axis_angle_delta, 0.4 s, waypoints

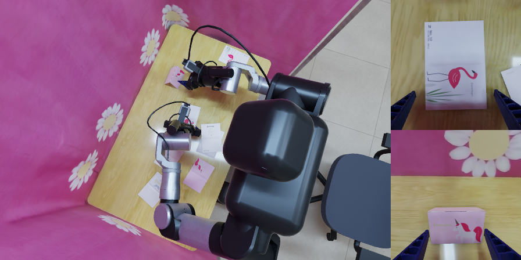R 401 -323 94, 83 -3 -56, -3 -100 0, 69. L 313 -113 40, 3 -47 -88, -100 -6 0, 103. Camera 185 85 1193, 6 -16 -99, -94 -33 -1

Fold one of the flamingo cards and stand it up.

right position: 0.0 0.0 0.0; rotation: 0.02 0.98 0.22 0.1; gripper: 2.4
left position: -0.2 -0.3 -3.0; rotation: 0.54 0.83 0.12 0.8; gripper: 10.3
